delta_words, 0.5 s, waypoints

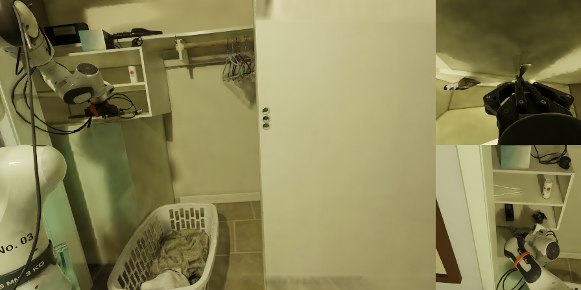R -632 30 1052, -38 58 72, -89 0 -46, 5. Camera 867, -2 23 97, 100 9 0

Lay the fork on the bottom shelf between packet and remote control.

R right 1 up 23 near 6 ccw 1 close 5
